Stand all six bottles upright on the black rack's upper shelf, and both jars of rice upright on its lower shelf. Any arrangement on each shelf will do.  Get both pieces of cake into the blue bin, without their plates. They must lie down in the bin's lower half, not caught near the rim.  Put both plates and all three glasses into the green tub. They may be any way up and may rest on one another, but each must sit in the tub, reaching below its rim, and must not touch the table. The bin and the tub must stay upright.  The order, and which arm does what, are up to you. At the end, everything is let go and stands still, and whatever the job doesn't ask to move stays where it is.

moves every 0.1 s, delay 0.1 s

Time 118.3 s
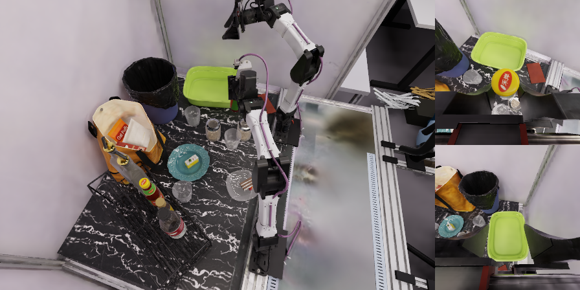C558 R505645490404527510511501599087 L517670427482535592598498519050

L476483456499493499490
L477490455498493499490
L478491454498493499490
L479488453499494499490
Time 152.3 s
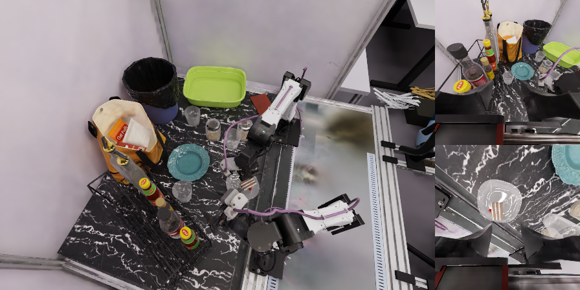C558 R527718348473595485452500588069 L491659300425509566566498575069

R517514494506498491500
R517515495506498491500
R517516496506498491500
R517514496506498491500
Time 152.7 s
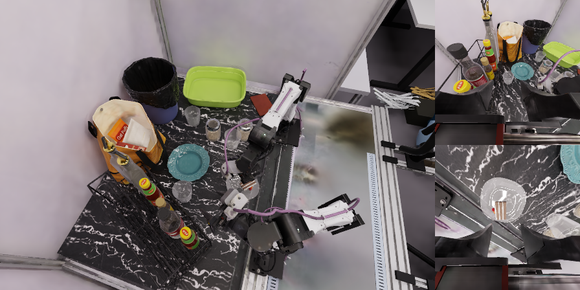C558 R529719346476596485451501587069 L491659300425509566566498575069

R516514495506498492500
R515512497506498493500
R513512500506498493500
R511511502506498493500
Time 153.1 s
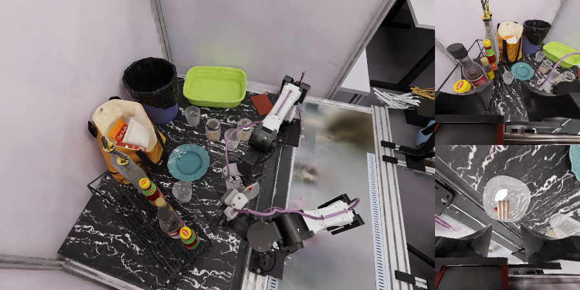C558 R531720344478596485450502587069 L491659300425509566566498575069

R510510503506499494500
R510510503506499494500
R510510503506499494500
R509510503505499494500
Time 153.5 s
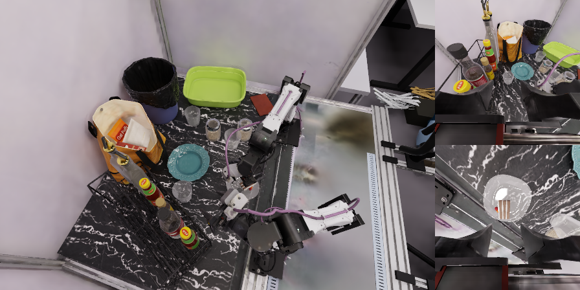C558 R532721344479597487450501587069 L491659300425509566566498575069

R508507502504499496500
R505502502502499498500
R502498500
R499498499
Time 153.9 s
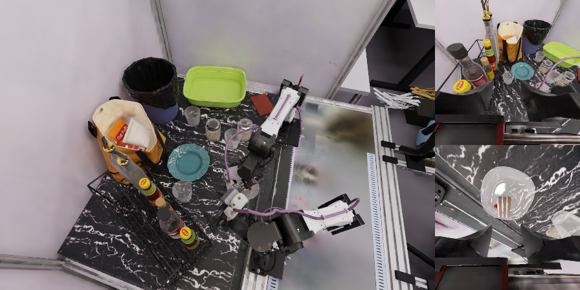C558 R534723344484598490449500586069 L491659300425509566566498575069

R498499500
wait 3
R499507499500501500500
R499515498
R498527496500503500500
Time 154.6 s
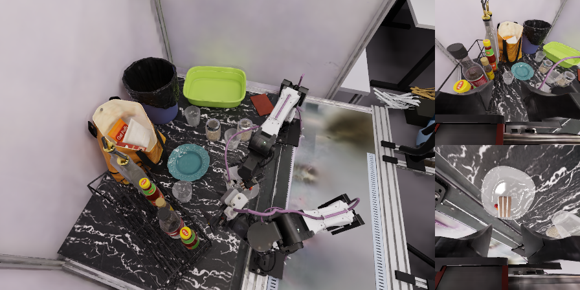C558 R533723344483598489449501586069 L491659300425509566566498575069

R498537496500503500500
R500538498501503500500
R499535498
R498528496
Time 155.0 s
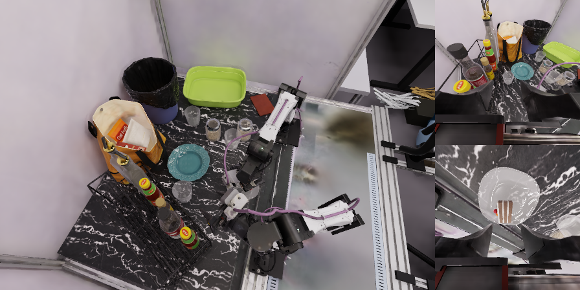C558 R534731344484598491451500587069 L491659300425509566566498575069

R497524496
R498523498
R499521500
R500520501
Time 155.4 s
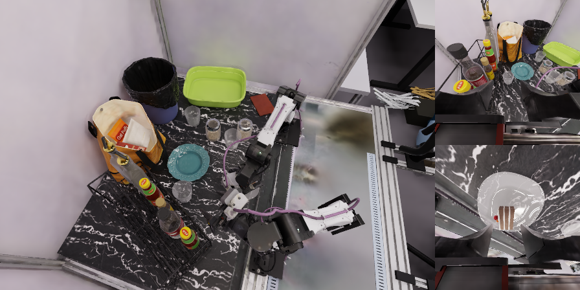C558 R533735342483598489451501587069 L491659300425509566566498575069

R500519502
R500519502
R500519503
R501516503
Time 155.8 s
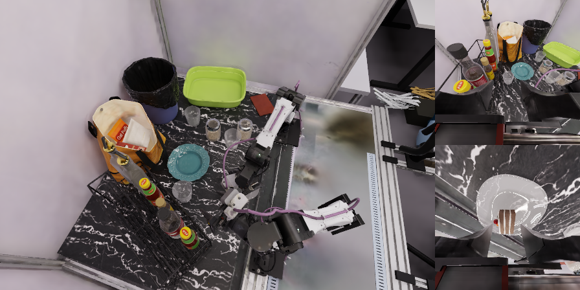C558 R532738342483598489451501587069 L491659300425509566566498575069

R501513504
R501511504
R501510504
R502510505
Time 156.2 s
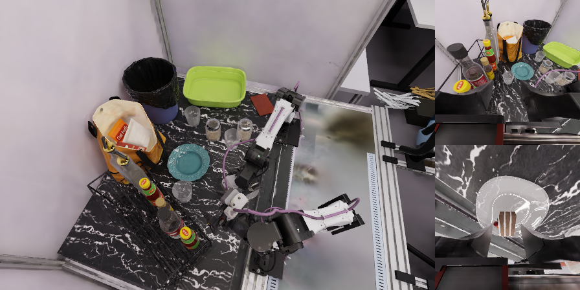C558 R532739341483598489451501587069 L491659300425509566566498575069

R502510505
R502509505
R500506503
R499502501
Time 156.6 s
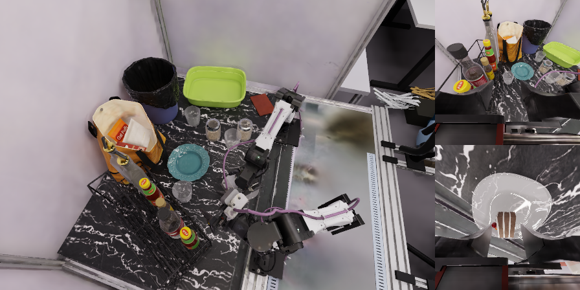C558 R533741342483598490451501587069 L491659300425509566566498575069

hold
hold
hold
hold
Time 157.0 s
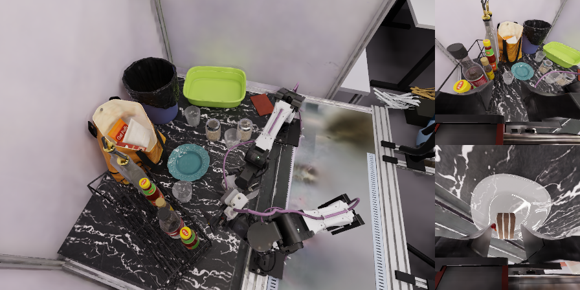C558 R532741342483598490452500588069 L491659300425509566566498575069

R501500500500500500494
R501500500500500499494
R501500500500500499488
R500500500500500500488
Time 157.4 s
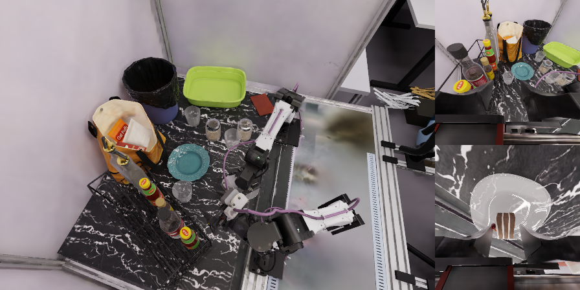C558 R532742343483598491452500588059 L491659300425509566566498575069

R500499500500500500488
R500499500500500500488
R500499500500500500488
R500499500500500500488
